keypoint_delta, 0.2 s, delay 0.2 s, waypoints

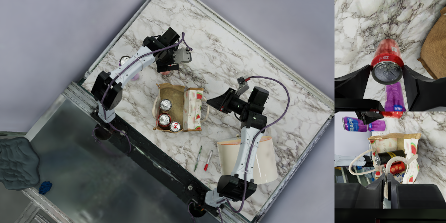R 183 995 123, -70 50 51, 55 83 -7, 8. L -14 1101 316, 34 94 0, 7 -3 -100, 66. Camera 1204, 0 100 8, 100 0 0

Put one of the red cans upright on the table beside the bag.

R500499501505507498496494499 L489500501499502527496497494
